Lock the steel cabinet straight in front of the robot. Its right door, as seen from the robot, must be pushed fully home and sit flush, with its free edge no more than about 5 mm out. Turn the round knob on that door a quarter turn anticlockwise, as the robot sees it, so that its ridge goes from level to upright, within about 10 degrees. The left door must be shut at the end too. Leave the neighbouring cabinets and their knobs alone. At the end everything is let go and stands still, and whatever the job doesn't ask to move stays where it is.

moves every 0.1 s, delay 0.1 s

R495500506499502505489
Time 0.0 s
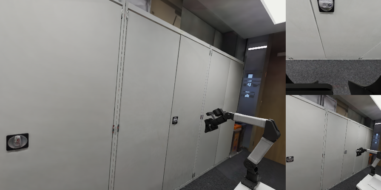C504 R657595526459565564584499554073

R490499511498503509489
R481499519496505516495
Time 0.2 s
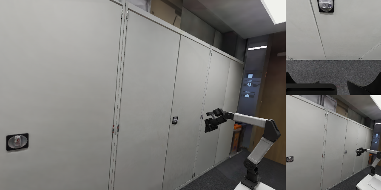C504 R657595526459564565584500554061

R475500526493507521508
R470501530492508525500
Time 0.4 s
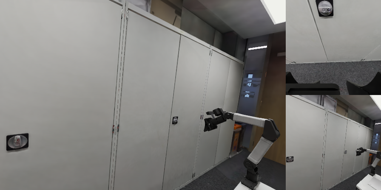C504 R655594529456562565585506552064

R468500531492508527500
R466497530493508529500
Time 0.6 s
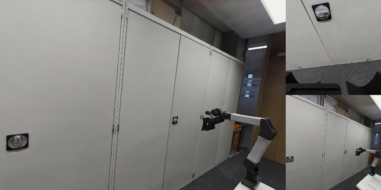C504 R651595534453559565587517547062

R466496531493508530500
R466497531492508530500
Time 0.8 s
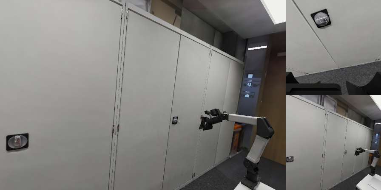C504 R646594538448554566586530543062

R467499531491508529500
R468501530491508529500
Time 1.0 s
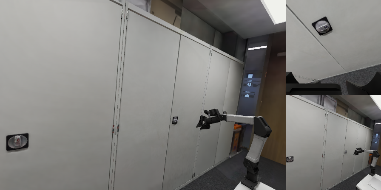C504 R642592543444548567582542538062

R469501530491508529500
R470500530491509529500
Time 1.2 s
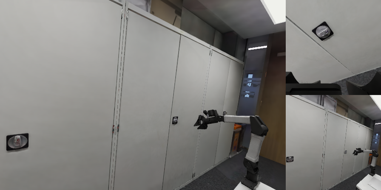C504 R637592548441543568577554533062

R471502531491509529500
R471504531490509529500
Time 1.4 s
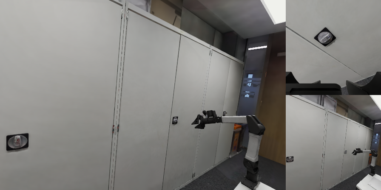C504 R633591553439537570571565528062

R471505531490509529500
R471504530491509529500
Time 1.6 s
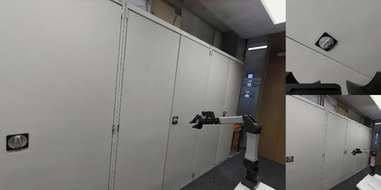C504 R629590558438531572562575522062

R473502531491509529500
R472499531492509529500
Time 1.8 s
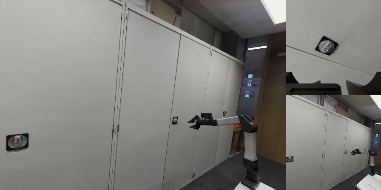C504 R626591563437526573553584516062

R471496531492509529500
R478494522495507522500
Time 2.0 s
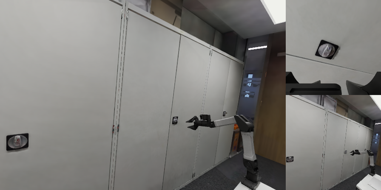C504 R622592567437521575542590510062

R480492521496507520500
R483493520496507519500
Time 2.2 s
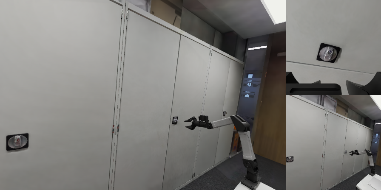C504 R618592571438517577533594506062

R482496522496507518500
R487504515495505513500
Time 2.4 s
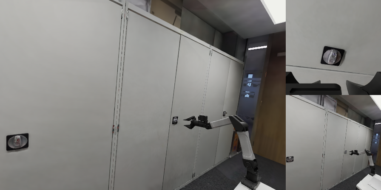C504 R616589574439511579524597505062

R489508512495504511500
R490507511495504510500
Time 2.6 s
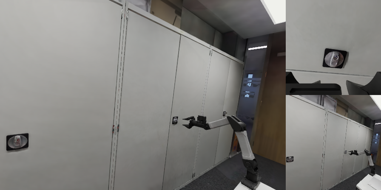C504 R615588576440508580518598503062

R489506512496504510500
R489508511496504508500
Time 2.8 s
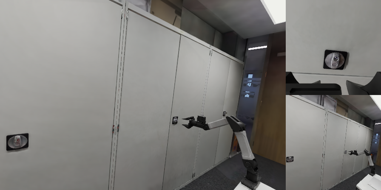C504 R614588578441506581513599502062

R490510510496503507500
R490511510496503507500
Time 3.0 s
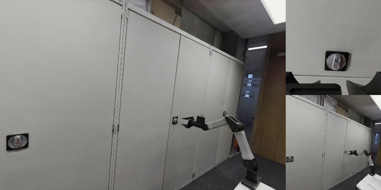C504 R612587579442505582509600501062

R491511510496503507500
R492511508496502506500
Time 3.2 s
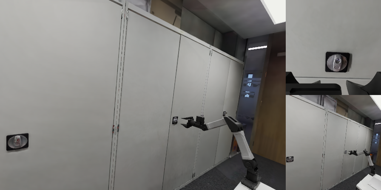C504 R612587580443503582506600500062

R493512505496502503500
R495511503497501502500
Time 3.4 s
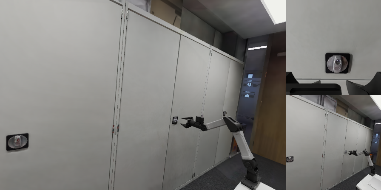C504 R611587581444502583503600499062

R495511503497501501500
R495512502
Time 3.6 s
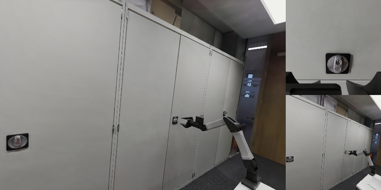C504 R611587581444502583502600499062

R495513502
R496514501
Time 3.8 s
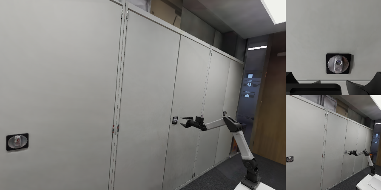C504 R611587581444502583502600499062

R497511501
R499506501
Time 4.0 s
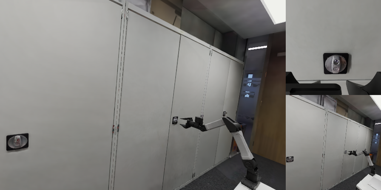C504 R610589582445503583502600497062

hold
hold
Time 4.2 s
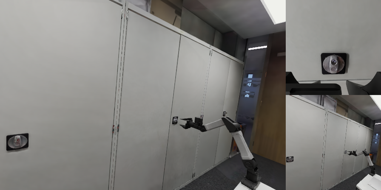C504 R610590582445504583502600496062

hold
R497500506
R493500513499500501500
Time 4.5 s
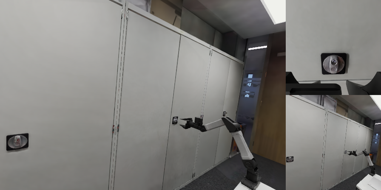C504 R610590582445504583502600496062

R489501520
R489505521497500501500
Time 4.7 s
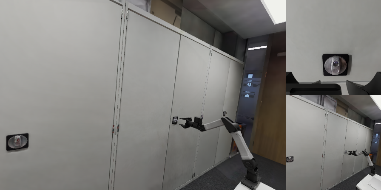C504 R608588584445502583500600498062

R492509517496500500500
R493512514495500499500
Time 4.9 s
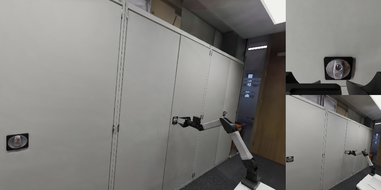C504 R606587588445500583498600499062

R494512513496500499500
R495510512496500499500
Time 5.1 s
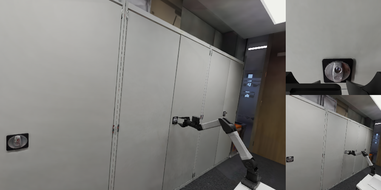C504 R605588590445500583498600498062

R496509510496500499500
R497509508496500498500
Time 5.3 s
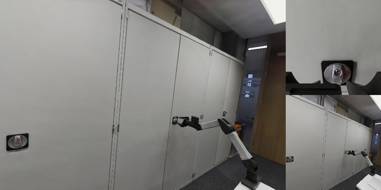C504 R604588591445500583497600498062

R497509508497500498500
R497509508497500498500
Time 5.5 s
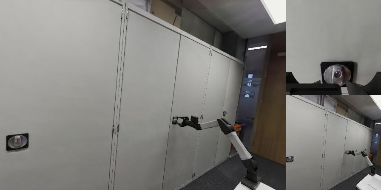C504 R603588592445501583497600497062

R498510507497500498500
R498511506497500498500
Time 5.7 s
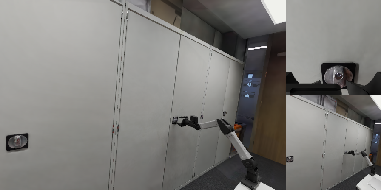C504 R602588593445500583497600498062

R499510504497500498500
R500509503497500498500
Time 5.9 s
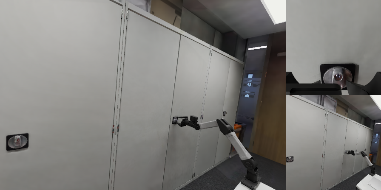C504 R602588594445501583497600497062

R501509502497500498500
R501508502497500498500
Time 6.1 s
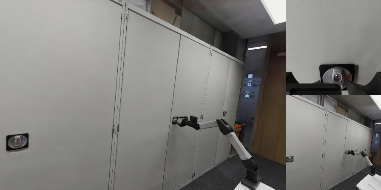C504 R602589594445501583497600497062

R501508502497500498500
R501508502498500498500
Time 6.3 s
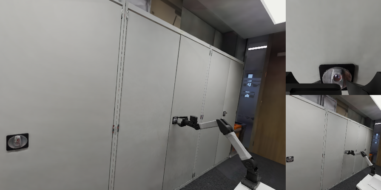C504 R602589594445501583498600497062

R501507502
R501506502
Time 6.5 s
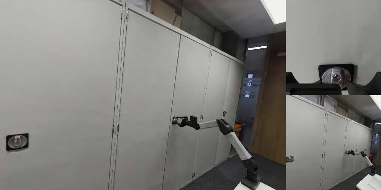C504 R602589594445502583498600496062

R501504501
hold
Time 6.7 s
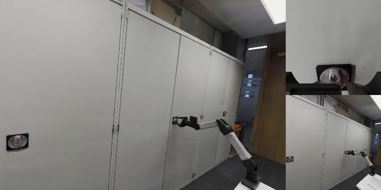C504 R602591595445504583499600495062

hold
hold
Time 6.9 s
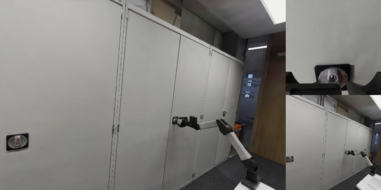C504 R602591595445504583499600494062

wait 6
R500499500500500500460
R499499501500500500460
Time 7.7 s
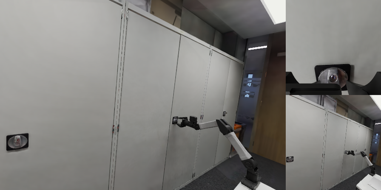C504 R602591595445504583499600494056

R500499501500500500461
R500499501500500500482
